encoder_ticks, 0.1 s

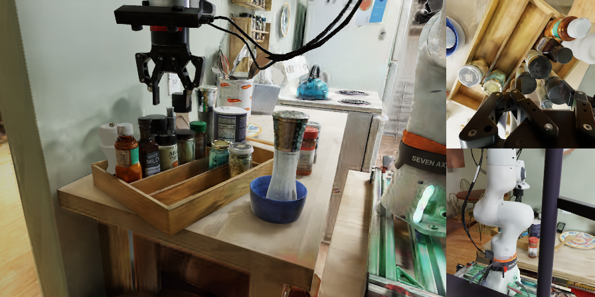R joints 6 -1 13 -131 -1 133 92, 494 164 185, 2 0 -100, 96 27 2, 62. Camera 122 651 301, 42 -84 -34, -89 -46 3
2112,2039,2195,555,2034,3561,3094,62

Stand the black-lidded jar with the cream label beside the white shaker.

2116,2087,2198,582,2031,3565,3128,62
